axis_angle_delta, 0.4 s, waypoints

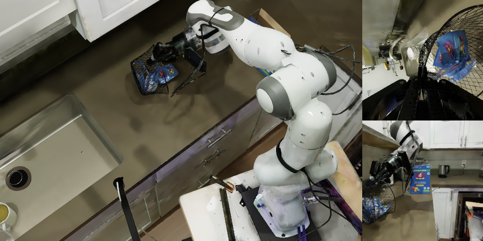R 551 289 200, 7 87 -48, -5 -48 -87, 3. Camera -312 486 1575, 40 -15 -90, -34 -94 0

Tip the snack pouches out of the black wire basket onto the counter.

position: 1.2 3.6 -0.8; rotation: 0.99 -0.14 0.05 9.6; gripper: 0.0
